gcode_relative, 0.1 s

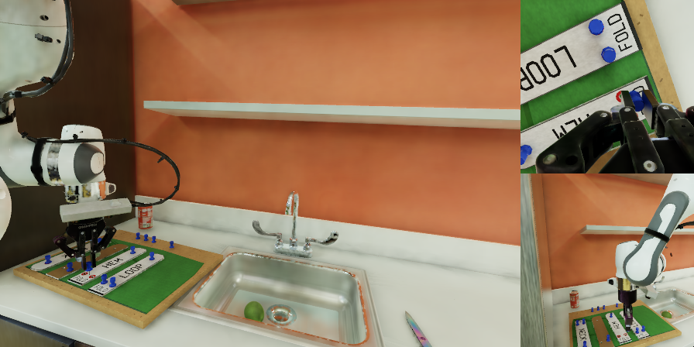R 379 214 180, -2 -1 -100, -89 46 1, 12. Camera -78 -368 532, 95 28 -16, 29 -96 5

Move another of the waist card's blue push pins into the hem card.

G91 G1 X0.4 Y0.0 Z-0.2 A0.0 B-0.2 C0.1 S0.3
